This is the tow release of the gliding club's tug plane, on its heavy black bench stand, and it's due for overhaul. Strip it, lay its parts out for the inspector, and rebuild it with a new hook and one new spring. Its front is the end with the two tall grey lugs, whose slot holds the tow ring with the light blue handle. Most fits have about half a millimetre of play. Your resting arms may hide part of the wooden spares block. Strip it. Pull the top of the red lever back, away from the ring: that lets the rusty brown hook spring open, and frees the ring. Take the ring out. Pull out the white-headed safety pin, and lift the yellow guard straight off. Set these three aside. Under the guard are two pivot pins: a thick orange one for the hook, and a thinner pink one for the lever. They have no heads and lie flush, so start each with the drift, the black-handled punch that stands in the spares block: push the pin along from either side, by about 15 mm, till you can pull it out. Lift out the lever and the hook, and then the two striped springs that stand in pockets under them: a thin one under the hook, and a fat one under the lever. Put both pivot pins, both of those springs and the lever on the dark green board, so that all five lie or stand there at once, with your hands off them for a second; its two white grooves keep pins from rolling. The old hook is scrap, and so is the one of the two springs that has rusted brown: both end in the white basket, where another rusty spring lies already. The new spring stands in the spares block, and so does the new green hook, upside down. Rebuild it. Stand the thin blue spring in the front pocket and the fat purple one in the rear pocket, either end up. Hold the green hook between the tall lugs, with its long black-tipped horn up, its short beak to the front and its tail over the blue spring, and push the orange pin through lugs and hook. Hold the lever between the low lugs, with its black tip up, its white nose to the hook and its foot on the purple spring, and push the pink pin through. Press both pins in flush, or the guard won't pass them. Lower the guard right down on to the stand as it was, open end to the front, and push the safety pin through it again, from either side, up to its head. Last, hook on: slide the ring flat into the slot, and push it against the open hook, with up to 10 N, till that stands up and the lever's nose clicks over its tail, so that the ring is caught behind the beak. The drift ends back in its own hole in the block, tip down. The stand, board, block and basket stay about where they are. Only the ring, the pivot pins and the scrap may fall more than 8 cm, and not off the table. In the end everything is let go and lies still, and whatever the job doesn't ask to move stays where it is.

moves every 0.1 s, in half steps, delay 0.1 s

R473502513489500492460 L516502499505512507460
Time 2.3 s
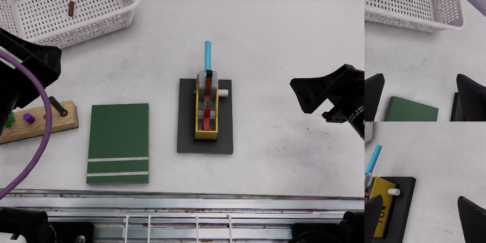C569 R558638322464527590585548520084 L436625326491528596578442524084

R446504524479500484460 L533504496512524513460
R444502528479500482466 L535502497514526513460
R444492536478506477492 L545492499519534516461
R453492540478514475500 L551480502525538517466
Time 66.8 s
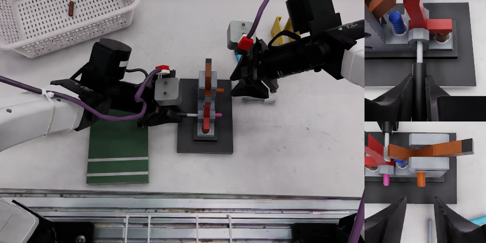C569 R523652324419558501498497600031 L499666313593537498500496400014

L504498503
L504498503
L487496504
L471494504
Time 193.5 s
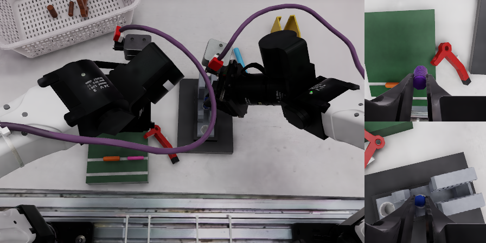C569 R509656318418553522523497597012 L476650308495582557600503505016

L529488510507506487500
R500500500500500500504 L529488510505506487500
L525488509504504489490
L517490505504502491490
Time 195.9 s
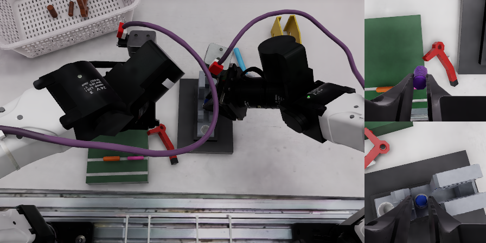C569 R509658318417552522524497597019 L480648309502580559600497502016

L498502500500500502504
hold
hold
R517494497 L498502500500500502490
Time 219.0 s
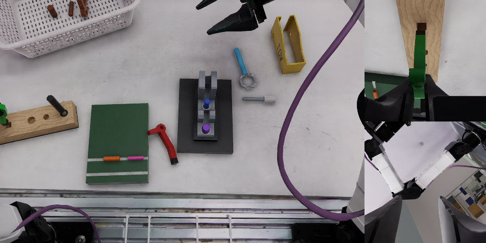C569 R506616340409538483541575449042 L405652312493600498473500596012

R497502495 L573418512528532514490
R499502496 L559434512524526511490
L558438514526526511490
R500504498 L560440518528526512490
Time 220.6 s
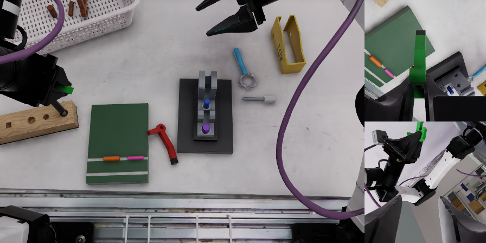C569 R506616340408535481540576448042 L447629315489590543535463586012

L547438542543518511490
L559434542545522509490
L560432545549522510490
L551436541543518509490
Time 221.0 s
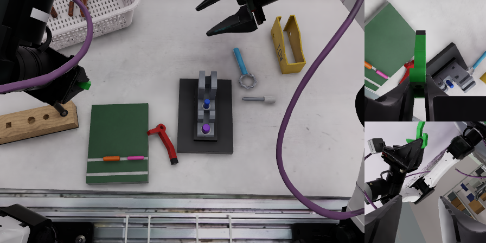C569 R506616340408535481540576448042 L456627317491584554548456576012

L563436541545524509490
L565438543549524510490
L551444541543520509490
L566448540543524509490
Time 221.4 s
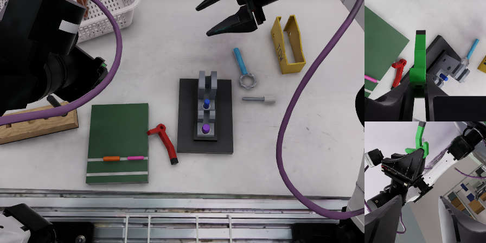C569 R506616340408535481540576448042 L466623318496575566560449562012

L567456542545526511490
L583460543548532516490
L598466542550538516490
L569466540541524510490
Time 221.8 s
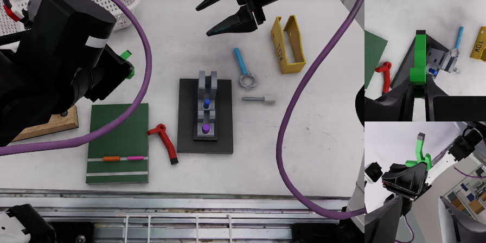C569 R506616340408535481540576448042 L477620320505565576571444543012

L563464541539522508490
L558460538539520508490
L562464535539522508490
L549468528532516504490
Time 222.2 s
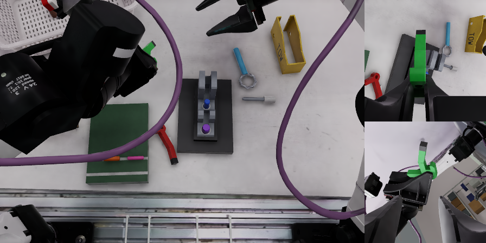C569 R506616340408535481540576448042 L486620322512556582579444526012

L544466527530512504490
L538464526528510502490
L540466524526510501490
L536470522524510501490
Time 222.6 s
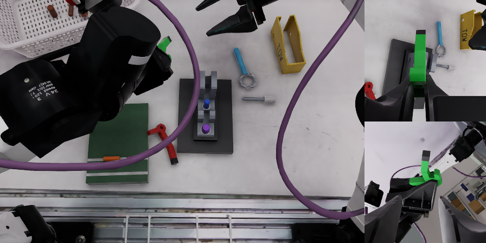C569 R506616340408535481540576448042 L492620323518550585582445515012

L533470521522508500490
L531470518522508500490
L531470518522508500490
L531472518522506500490
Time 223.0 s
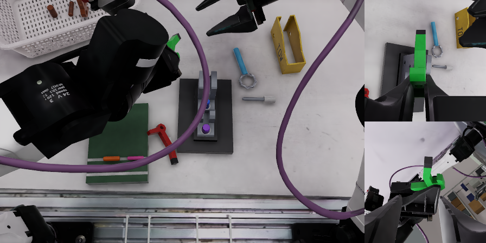C569 R506616340408535481540576448042 L495619324521547586584446508012

L525474517518504500490
L519472516517502497490
L513470515515500497490
L511470515515500495490
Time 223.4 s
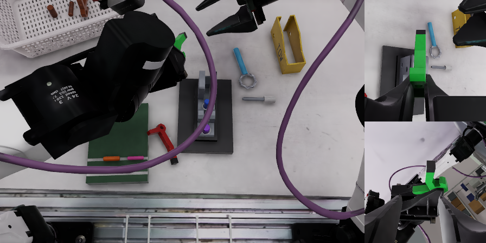C569 R506616340408535481540576448042 L498620325523545586585447504012

L509472514513498494490
L510472512513498494490
L508474512511498496490
L507480507509498498490
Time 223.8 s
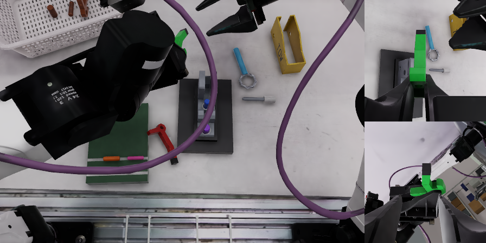C569 R506616340408535481540576448042 L498618326524542588585447503012

L505486505
L504490503
L502494502
L502494500
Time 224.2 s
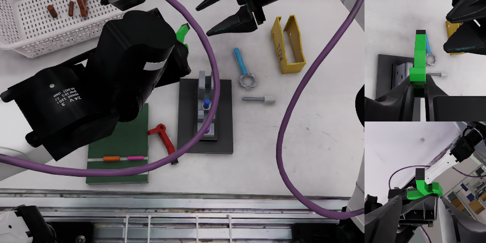C569 R506616340408535481540576448042 L499617326523539589584446502012

L502494500
L502494500
L502494500
L500494500
L500496500
hold
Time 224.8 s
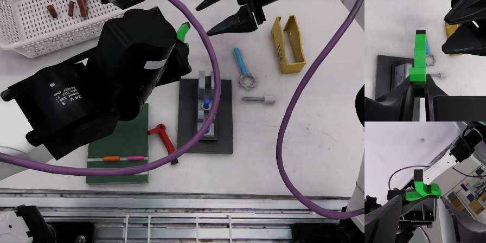C569 R506616340408536481540576448042 L499616327523539589584446502012

hold
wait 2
R484500497
R473502495502500498500
R470504496
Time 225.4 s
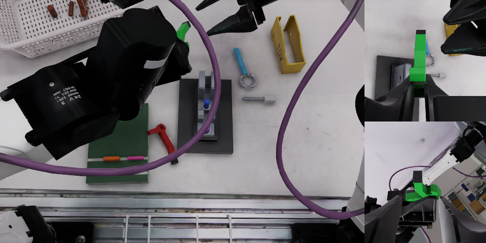C569 R506616340408536481540575448042 L499616327523538589584446501012

R467506491
R471504494
R475506495
R482504498
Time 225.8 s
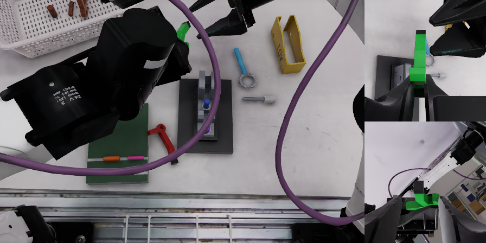C569 R502617339409536481541575448042 L499616327523539589584446502012

R482504498
R482504496
R479506494
R479506494
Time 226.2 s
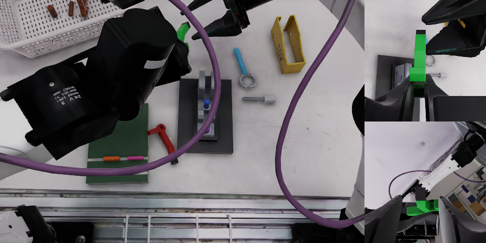C569 R499618339409537481541575448042 L499616327523539589584446502012

R483502495
R490498498
R494498499
R496498497
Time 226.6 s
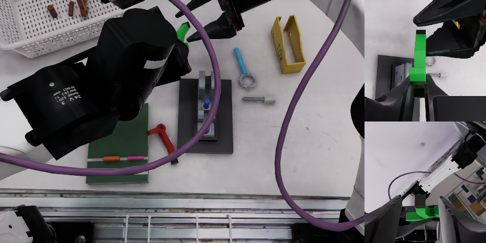C569 R498619339409537481541575448042 L499616327523539589584446502012

R496498497
R496498497
R496498497
hold
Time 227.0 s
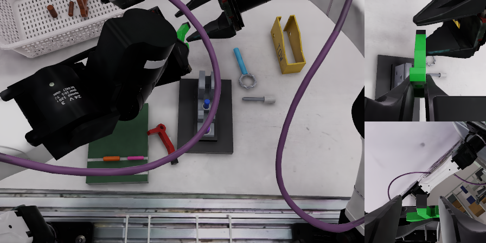C569 R497619339409536482540576449042 L499616327523539589584446502012

hold
hold
hold
R500502500500498500460
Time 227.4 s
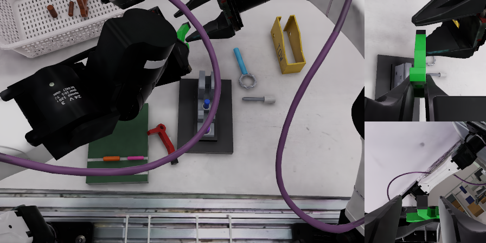C569 R497619339409536482540576449042 L499616327523539589584446501012

R500502500500498500460
R500500500500498500473
R500500500500500502491
R500500500500500502491
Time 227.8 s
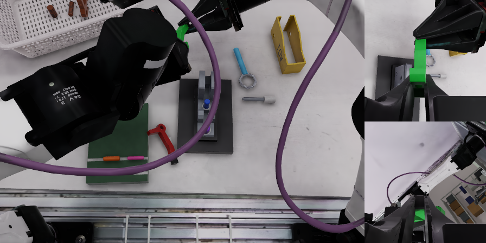C569 R497619339409537482541576449010 L499616327523538589584446502012

R500500500500500500491
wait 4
L500502498500502500525
L500502498500502500525
L500500500500500500523
L498500500
hold
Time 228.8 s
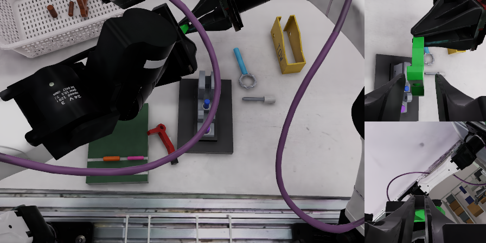C569 R497619339409537482541576449010 L500616326524539589584446501036

L496500501
L496500501
L496500501
L496500501
L496500501
L496500501
L488490477500500500500
L481482453502502500500
R506500499514496503491 L469486441504512503490
